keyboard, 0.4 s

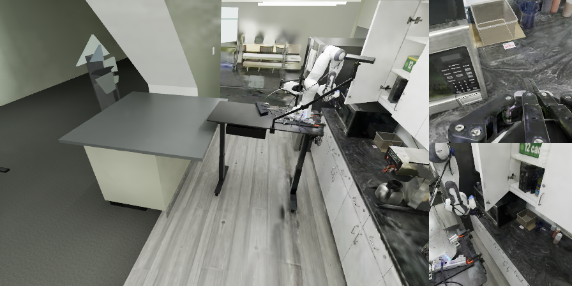R 1389 984 2204, 74 58 -34, -45 5 -89, 0. Camera 1355, 0 54 84, 100 0 0

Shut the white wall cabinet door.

> d57 r48 w22 k3 e9 l5 x1
